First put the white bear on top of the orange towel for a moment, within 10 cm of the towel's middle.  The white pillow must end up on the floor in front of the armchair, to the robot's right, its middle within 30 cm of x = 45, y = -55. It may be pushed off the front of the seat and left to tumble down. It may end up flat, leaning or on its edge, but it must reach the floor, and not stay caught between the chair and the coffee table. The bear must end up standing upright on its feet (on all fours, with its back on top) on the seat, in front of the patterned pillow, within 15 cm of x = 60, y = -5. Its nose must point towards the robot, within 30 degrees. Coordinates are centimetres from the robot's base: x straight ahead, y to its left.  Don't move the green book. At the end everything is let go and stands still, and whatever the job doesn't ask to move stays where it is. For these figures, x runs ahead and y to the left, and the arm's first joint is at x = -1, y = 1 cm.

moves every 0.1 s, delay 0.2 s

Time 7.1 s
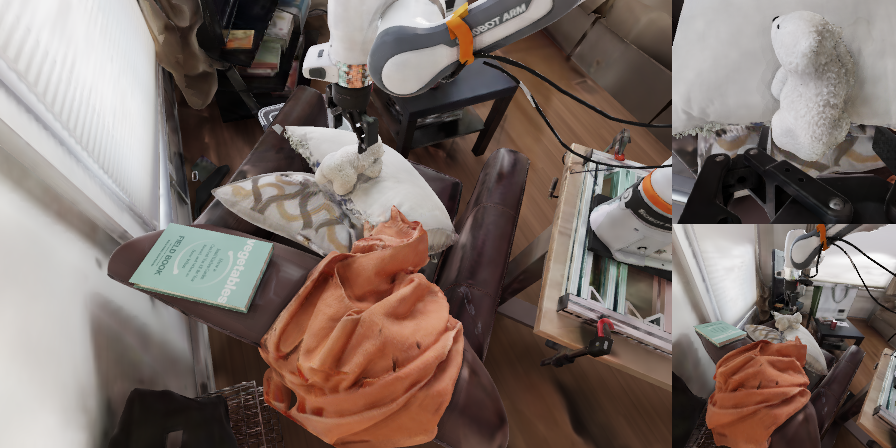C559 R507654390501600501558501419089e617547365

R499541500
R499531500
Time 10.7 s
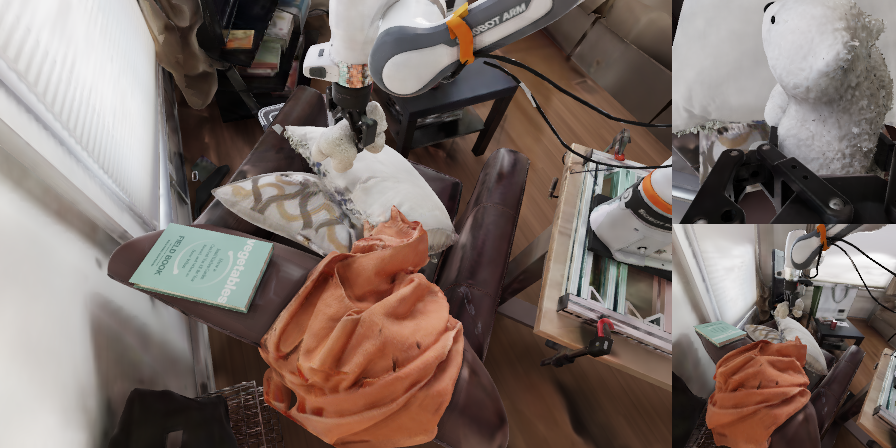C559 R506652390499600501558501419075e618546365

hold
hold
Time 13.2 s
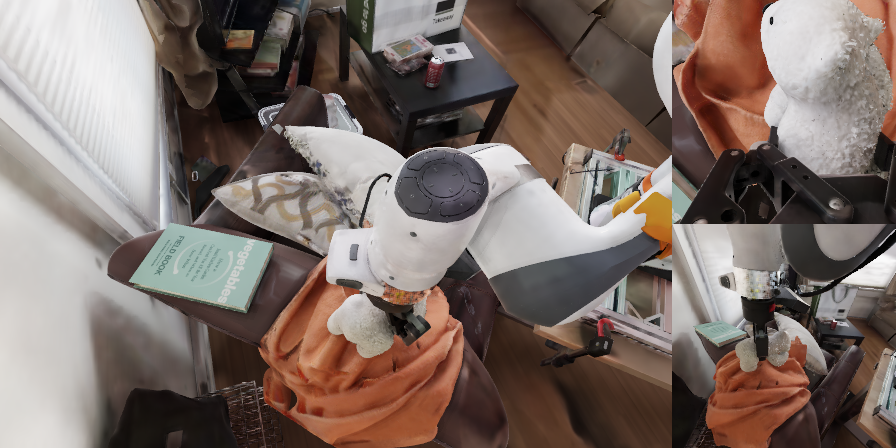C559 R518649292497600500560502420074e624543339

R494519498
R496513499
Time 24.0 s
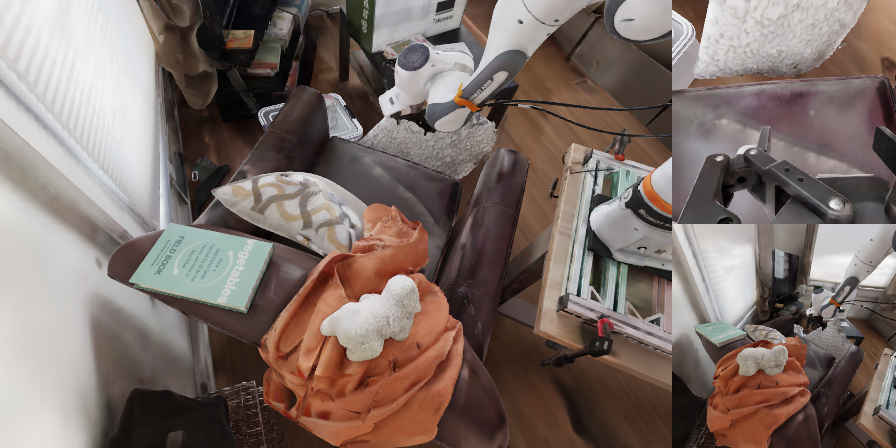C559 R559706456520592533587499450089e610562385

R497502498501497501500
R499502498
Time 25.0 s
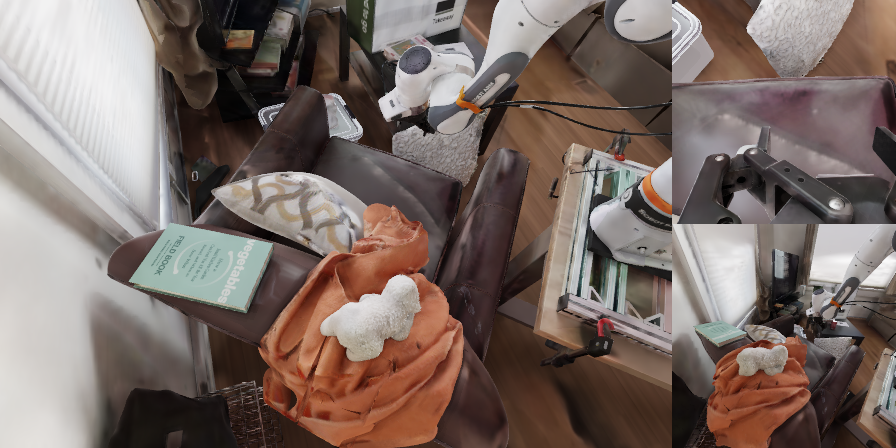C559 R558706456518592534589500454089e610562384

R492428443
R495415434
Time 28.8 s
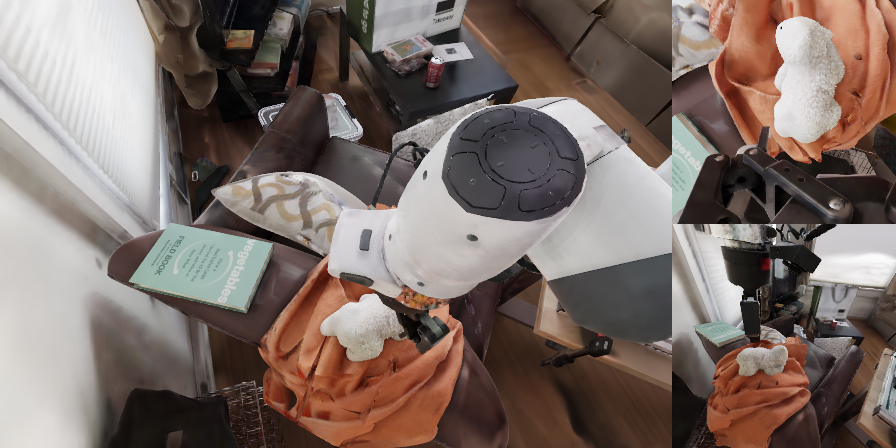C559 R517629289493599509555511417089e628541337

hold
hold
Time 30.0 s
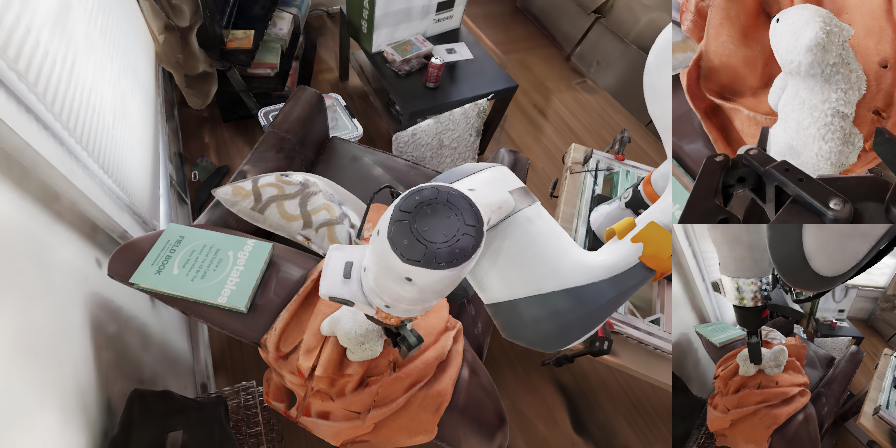C559 R516653291497600508555508417089e620547336

R497520505
R498514504
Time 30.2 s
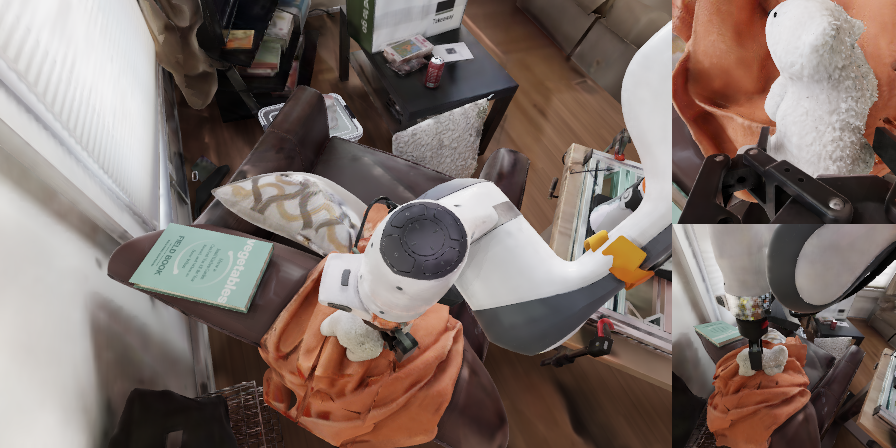C559 R516659291498600507555507417089e618549335

R499509503
R499506504
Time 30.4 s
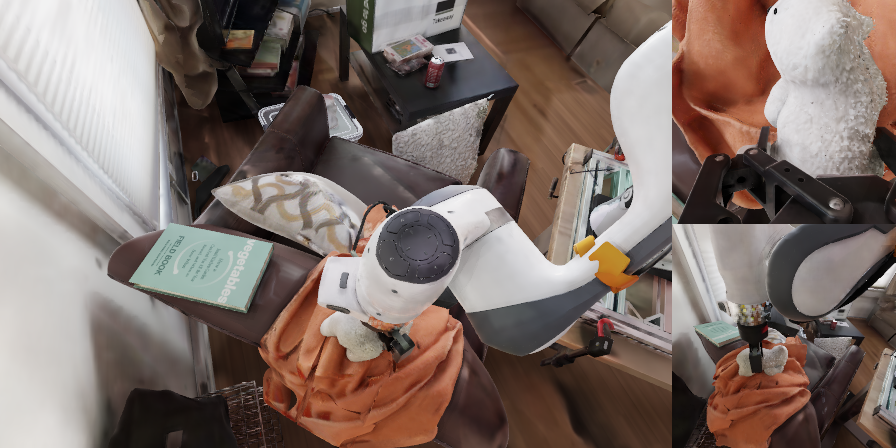C559 R516662291498600507555507417089e617550335

R499504504501500503460
R499503504501500503460
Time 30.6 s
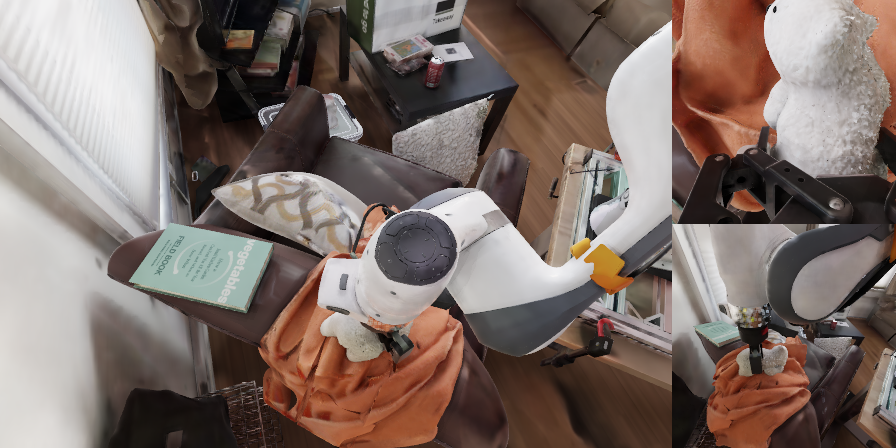C559 R516663291498600507555507417089e617551335

R499503503501500503460
R500504503501500502460
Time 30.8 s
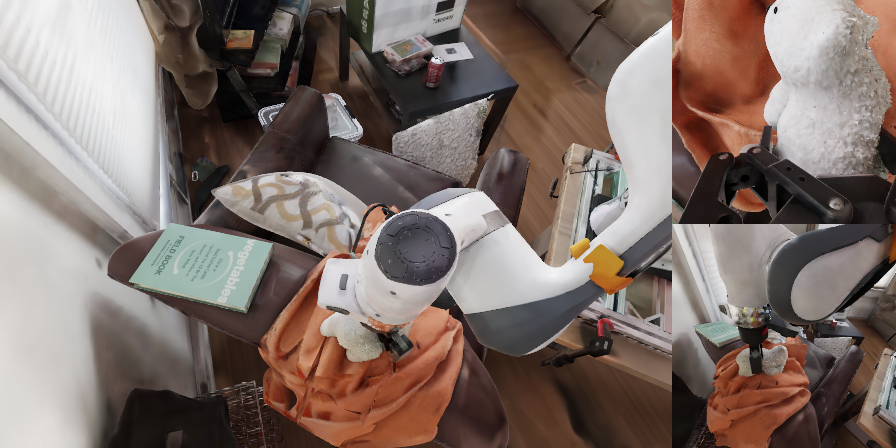C559 R515663291497600507555507417081e617551335

R500504503501500502460
R500504503501500502460
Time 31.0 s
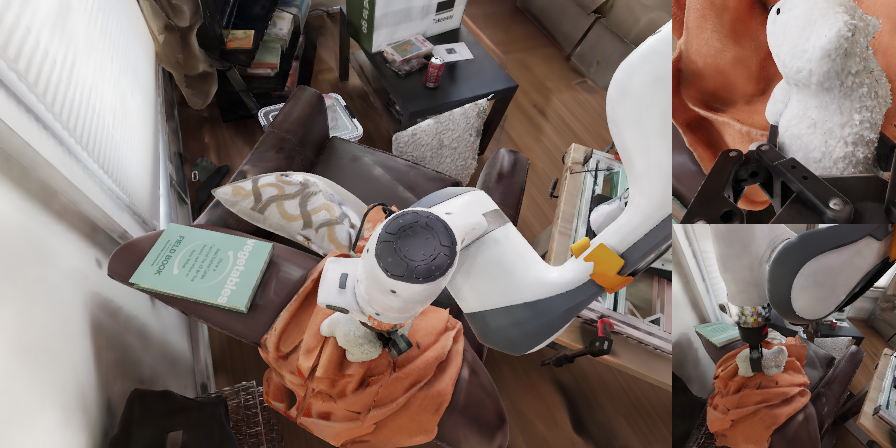C559 R515663291497600507555507417076e617550335

R501504503502500502460
R501503504
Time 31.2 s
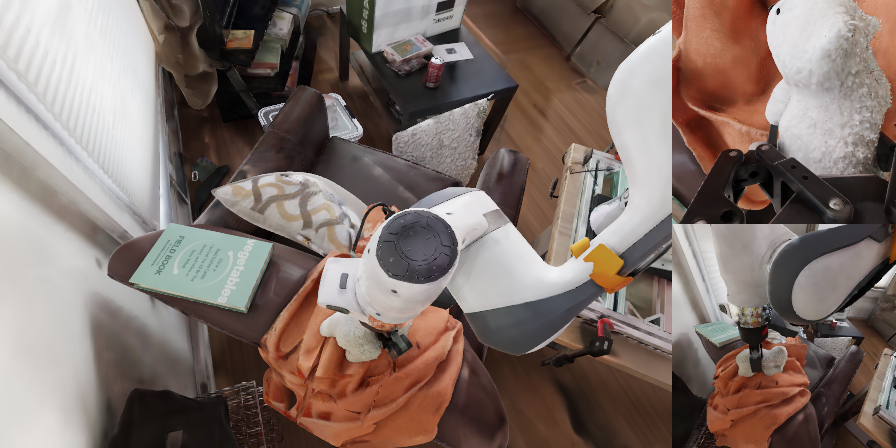C559 R515663291497600506555507417076e617550335

R501503504
R501503504
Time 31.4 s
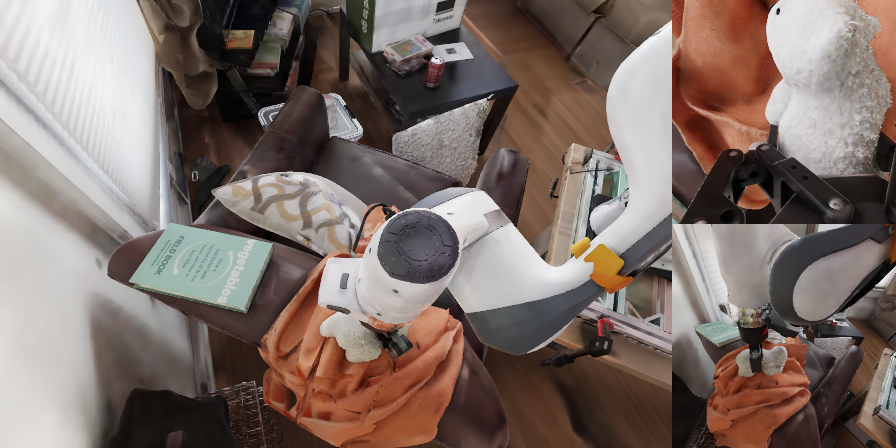C559 R515663291496600506555507417076e617550335

R501503504
R501490504
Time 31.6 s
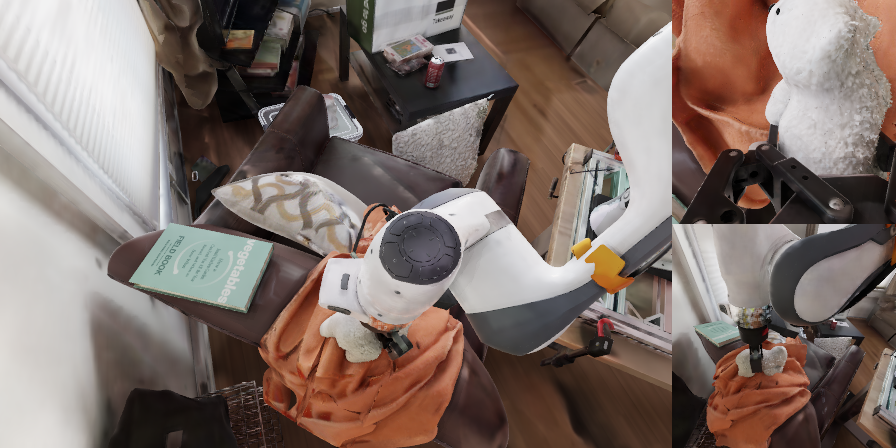C559 R515663291496600506555508417076e617550335

R501476504
R501456504
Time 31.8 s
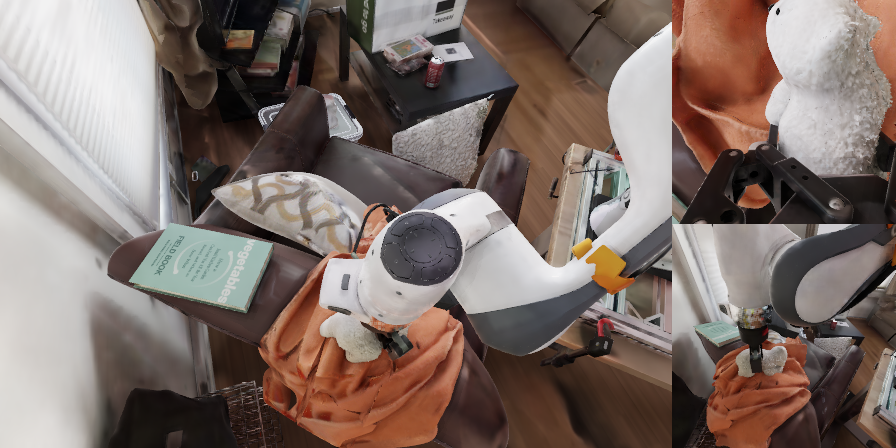C559 R515663291496600507555508417076e618550335

R502437504
R503432503
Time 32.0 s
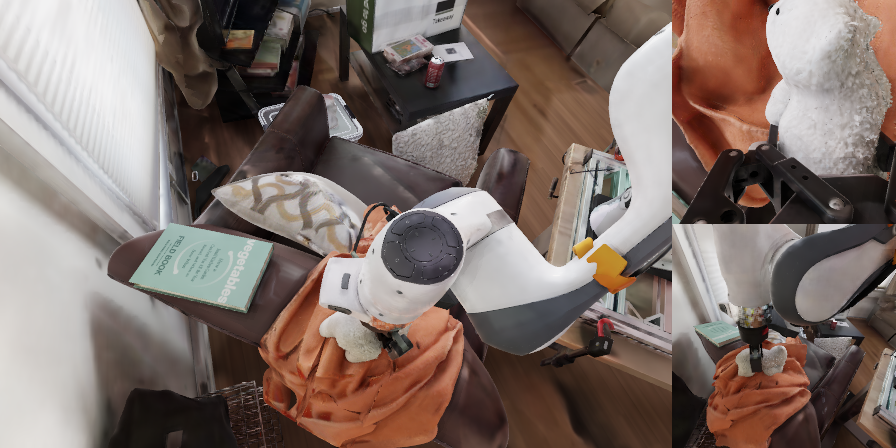C559 R515662291495600507555508417075e618550335

R504435501
R504455500
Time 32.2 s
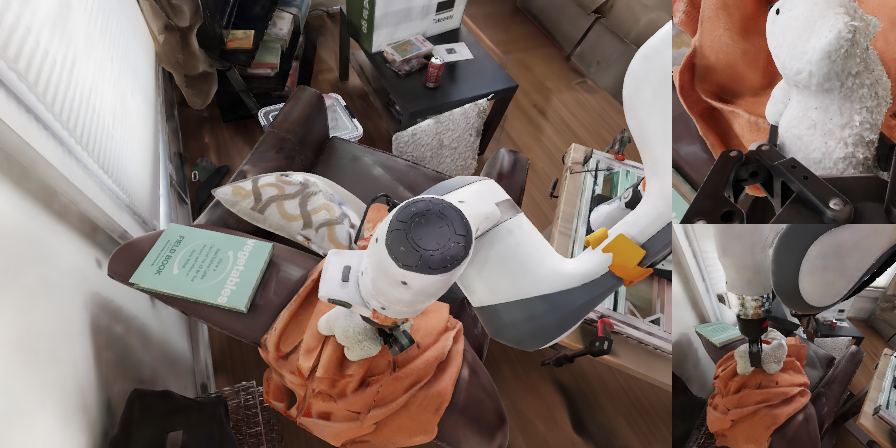C559 R514658292494600507555509417075e619548336

R505473499
R505486498
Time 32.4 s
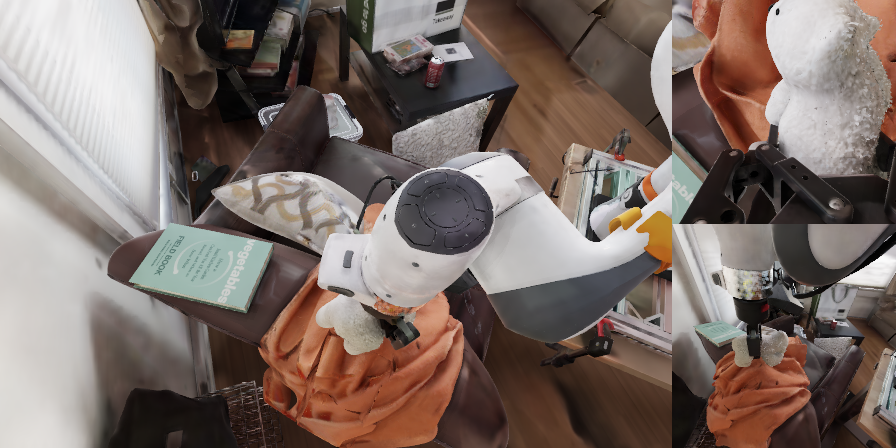C559 R514646292493599508554510417075e623545337

R504491497500499497490
R504491497499499497490
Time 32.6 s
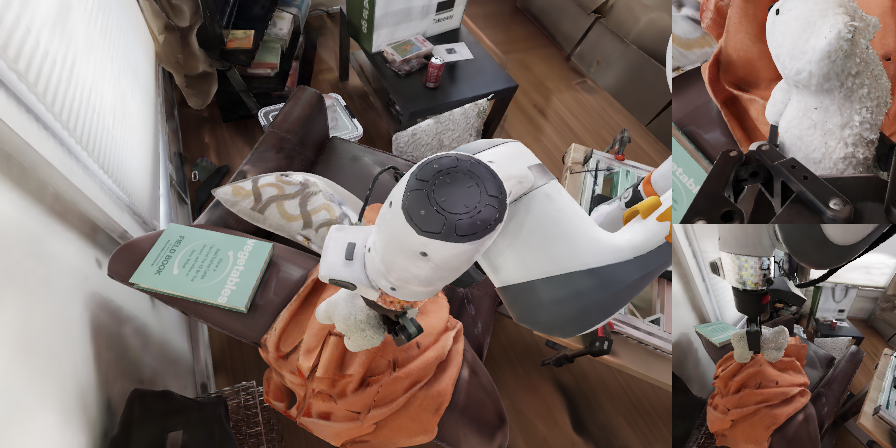C559 R514644293493599508554511416075e624544337

R503491497
R502491496
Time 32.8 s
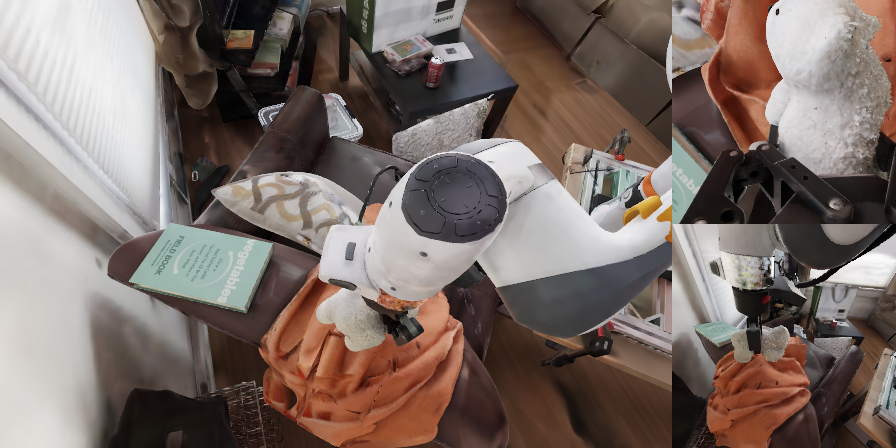C559 R515644293493599508554511417075e624544337

R501492496
R501495497
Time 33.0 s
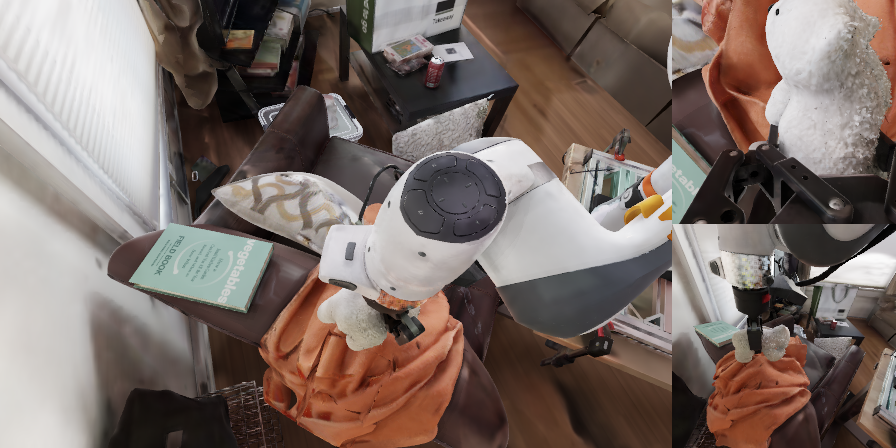C559 R515643293494599509555510417075e624544337

R501498498
hold
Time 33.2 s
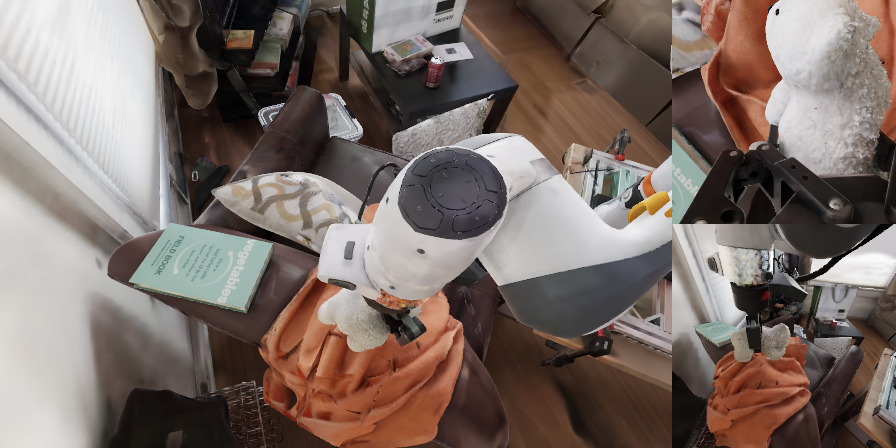C559 R515642292495600508555510417075e624544337

hold
hold
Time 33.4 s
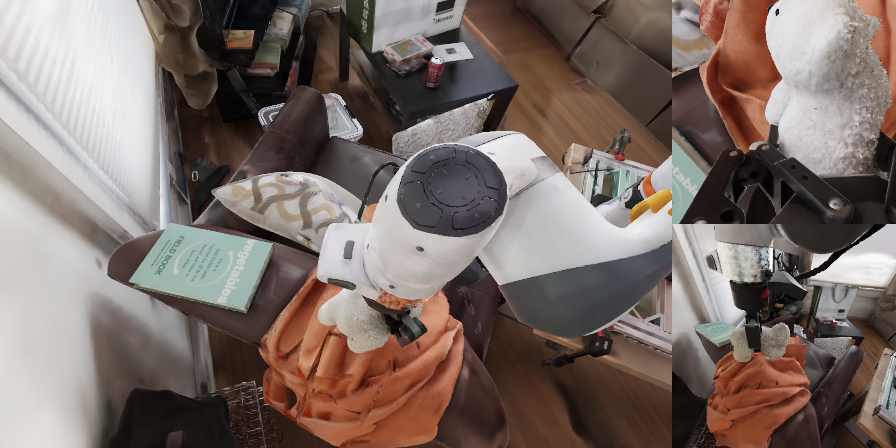C559 R515641292495600508555509417075e624544337

hold
R504501519500504500490
R508501538501508500490
R514502564501514500490
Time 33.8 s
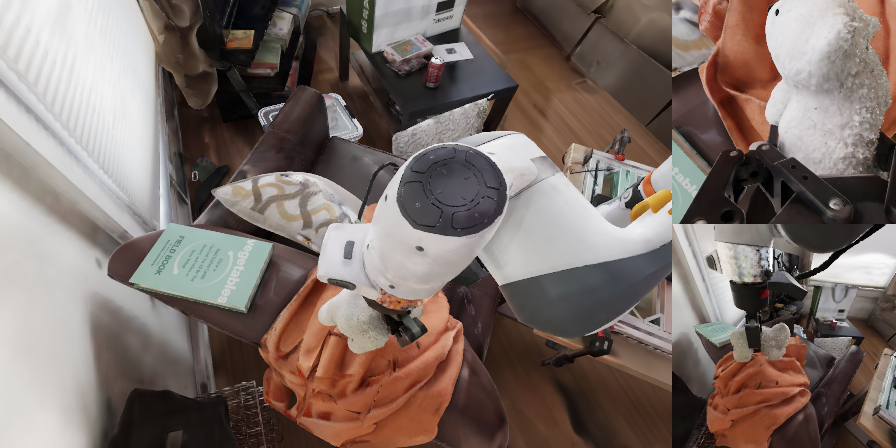C559 R515641292495600507555509417075e624544337

R521501583501518500490
R525499592500521501490
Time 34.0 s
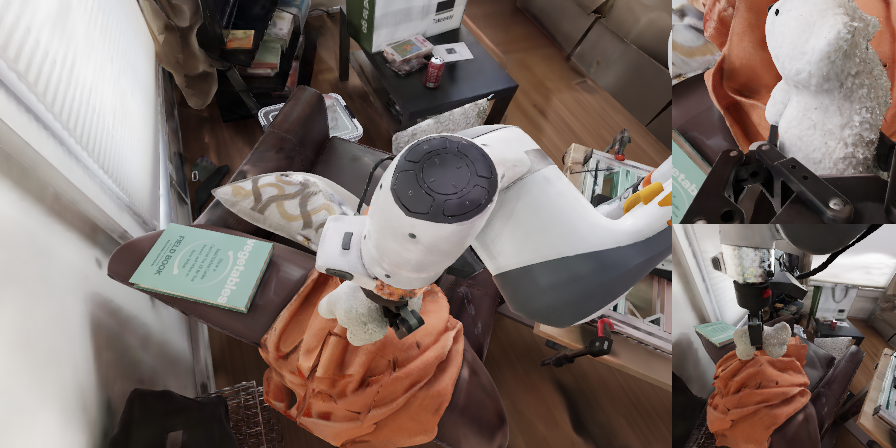C559 R515642297497600508552508415075e624543338

R528499594500522502490
R530499592500523503490
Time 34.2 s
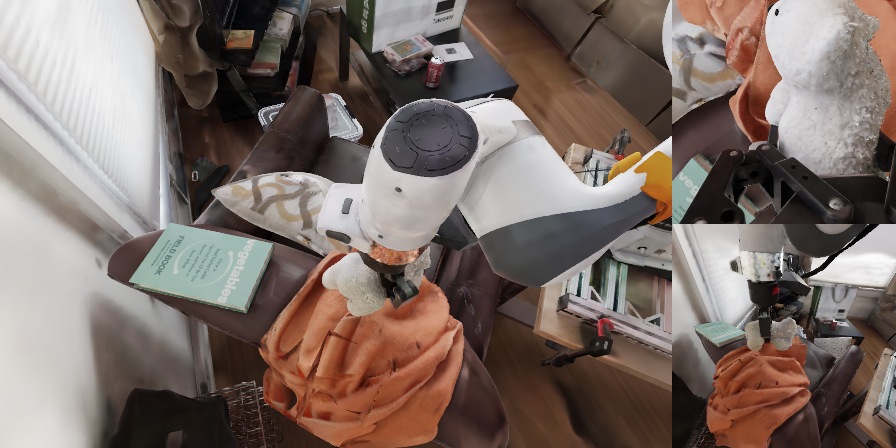C559 R517642310499600509545508411075e626541342

R531500590500523503490
R531501588500522503490
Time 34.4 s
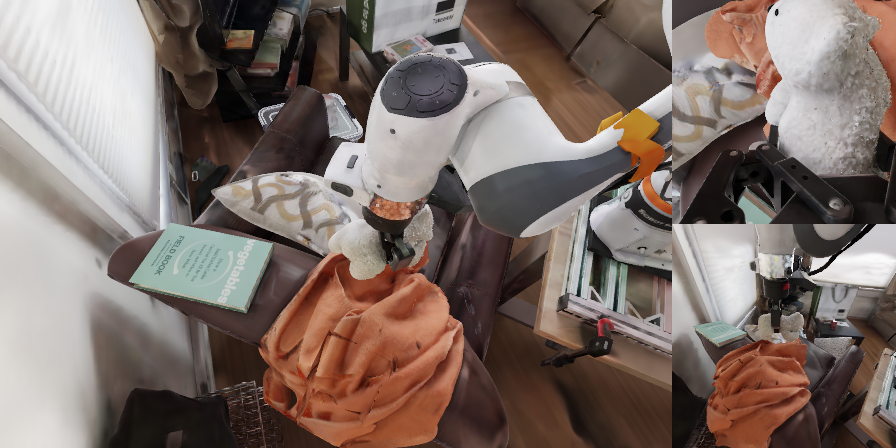C559 R519642325501600509536508407075e630538346

R529501587501522502490
R528503585501522502490
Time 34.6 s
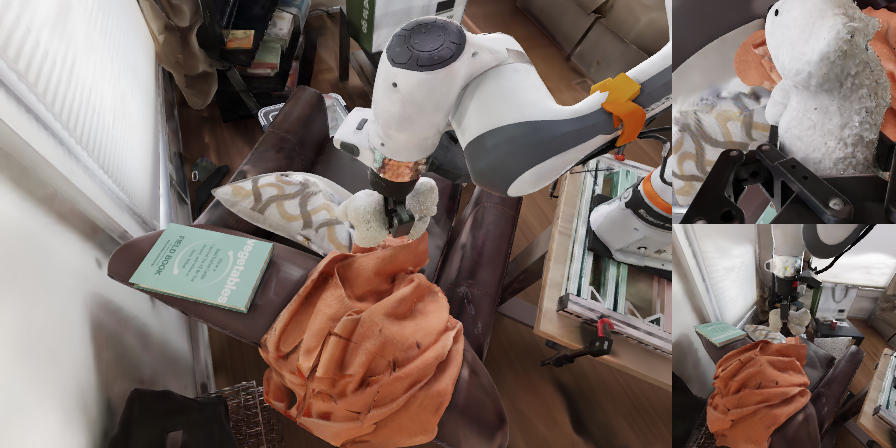C559 R523642339502600510525509404075e633535349

R526506584501523503490
R523512580501523503490
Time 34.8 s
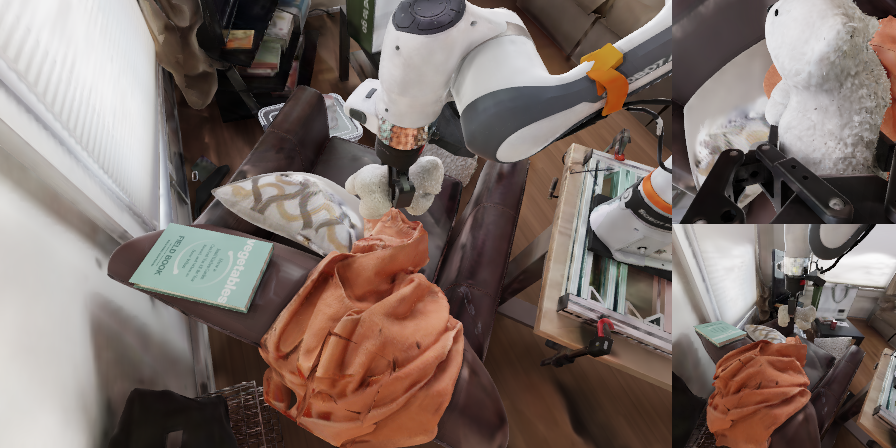C559 R526642354503599510515509402075e636533353

R522518578501522503490
R519527573501522503490
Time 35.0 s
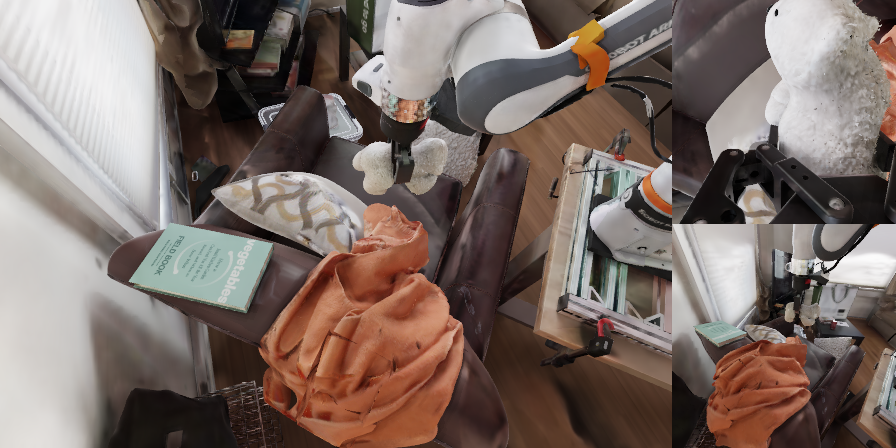C559 R529643367505599510504510401075e638532355

R517534569501523502490
R514544565501523502490
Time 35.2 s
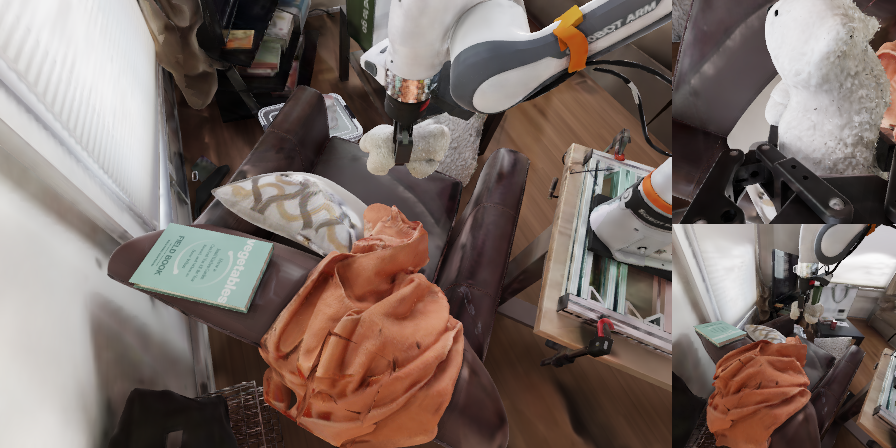C559 R533645380506599510494510401075e638532358

R510552563501523502490
R507562560501523501490
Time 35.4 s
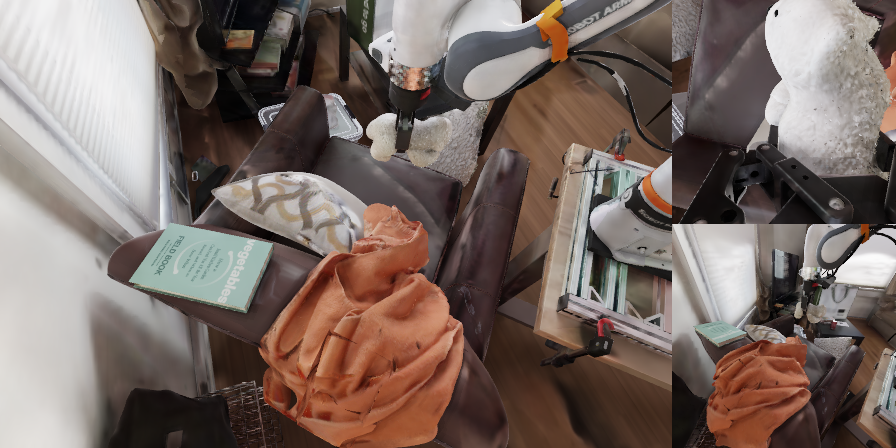C559 R536649391506599509483510402075e637533360

R506568558502523501490
R504575556502523501490
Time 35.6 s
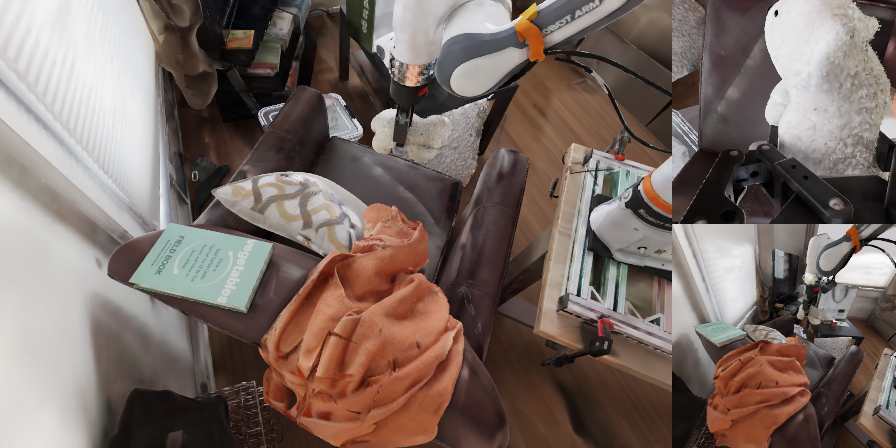C559 R538656401507599508472510404075e634535363

R501579555503524501490
R499582554503524500490
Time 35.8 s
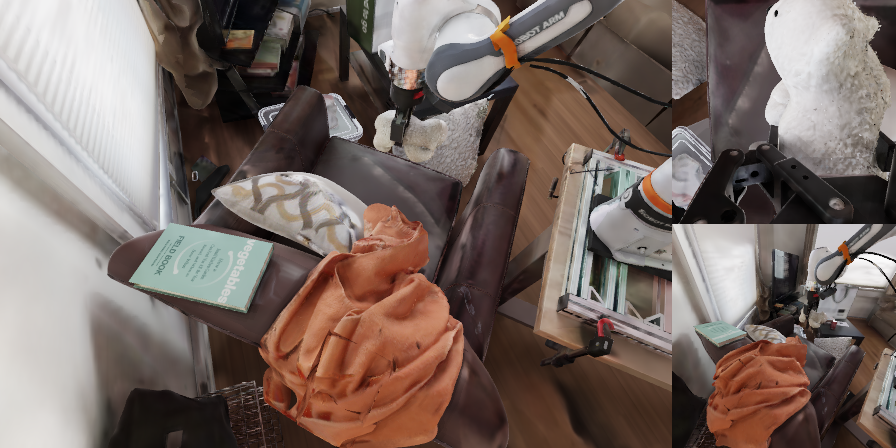C559 R540666410508599507462510408075e629538366

R498583555503523500490
R496583552503523500490
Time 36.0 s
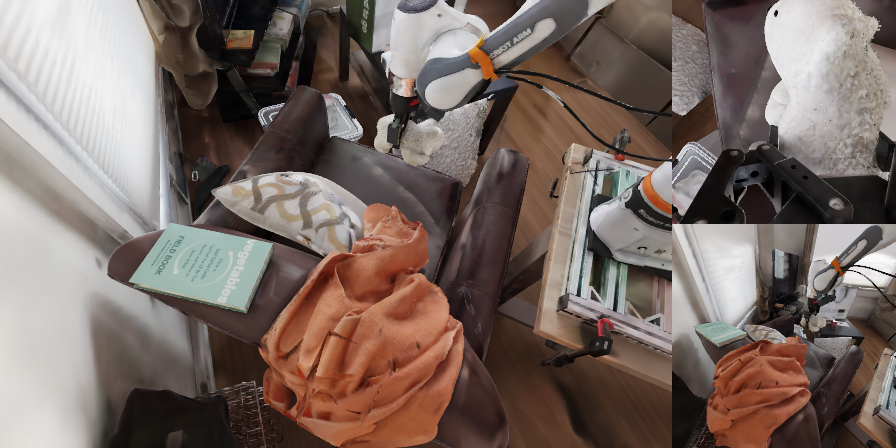C559 R542677417510599506451510413075e623543369

R495583550503523500490
R494583543503519501490
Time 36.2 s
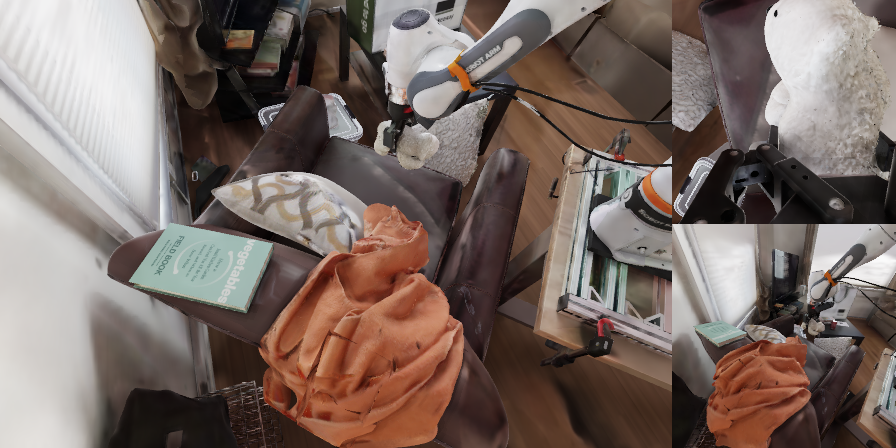C559 R543689424511599505442511419075e616550373

R493583536503514501490
R492584526503509501490
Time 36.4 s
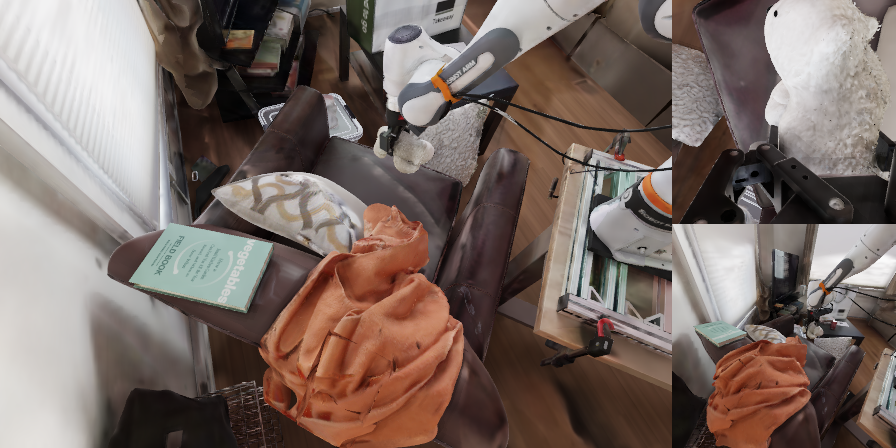C559 R544701431512599504434511426075e610558377

R491585517503505501490
R490584511502503502490
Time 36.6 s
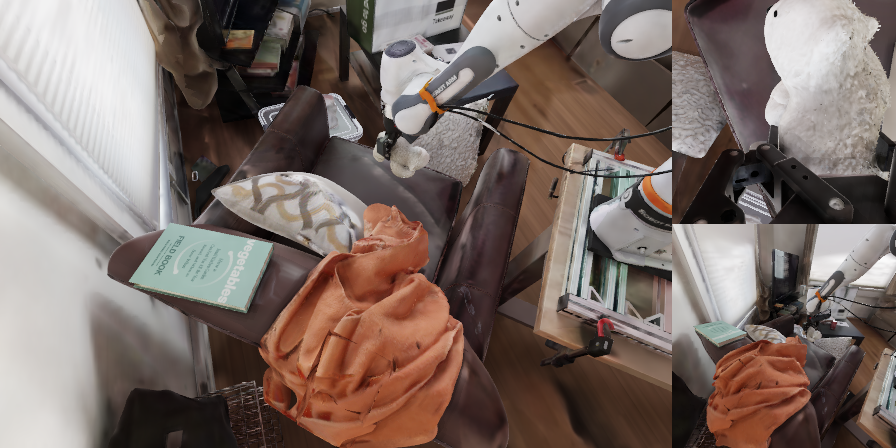C559 R545709435513599504430512430075e606565380

R490584508502502502490
R491572508502502502490
